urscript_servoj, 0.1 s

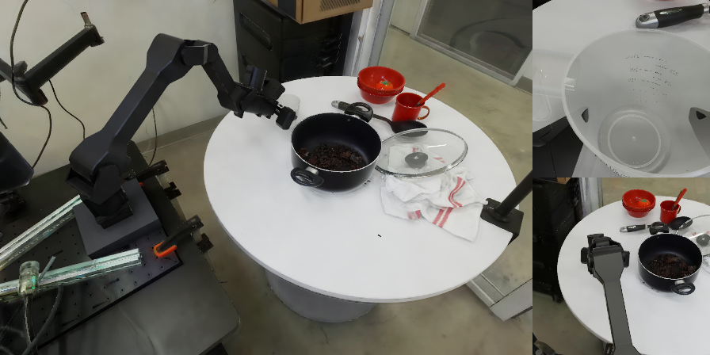R joints 21 155 89 31 18 10, 582 167 51, 84 -1 -55, 1 -100 3, 70. Camera 67 -490 652, 36 56 -74, 82 -57 -4
servoj([0.3673, 2.7068, 1.5496, 0.5451, 0.3094, 0.1770])
rq_move(46)

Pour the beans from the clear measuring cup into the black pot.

servoj([0.3675, 2.7223, 1.5569, 0.5541, 0.3098, 0.1788])
rq_move(101)
